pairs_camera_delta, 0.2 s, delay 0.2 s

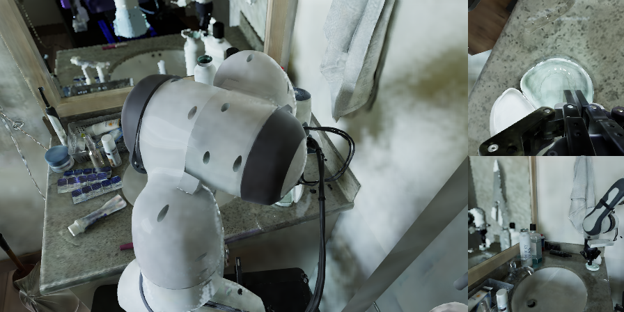R 138 91 1011, 0 68 73, -75 -49 45, 6. Camera 853, 1 -66 -75

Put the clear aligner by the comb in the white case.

position x=+2 y=+4 z=+5 rotation rx=+5.9 ry=+2.9 rz=-3.3 grip=-6
